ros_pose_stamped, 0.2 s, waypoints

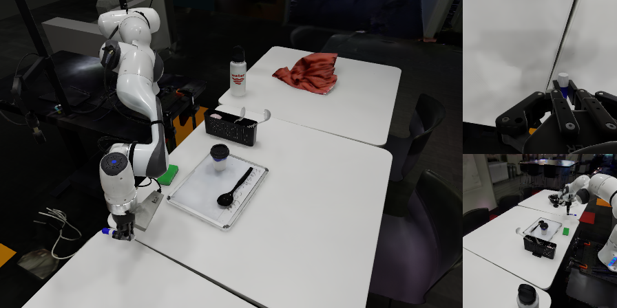R 392 -664 42, -10 -3 -99, 17 -98 1, 17. Camera 943 -1058 929, -30 68 -67, 92 40 0
pose: {position: {x: 0.3924, y: -0.6645, z: 0.0423}, orientation: {x: 0.995, y: 0.087, z: -0.053, w: 0.010}}
gripper: {position: 0.0171}

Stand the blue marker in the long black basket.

pose: {position: {x: 0.3895, y: -0.6554, z: 0.0673}, orientation: {x: 0.994, y: 0.092, z: -0.053, w: 0.002}}
gripper: {position: 0.0000}
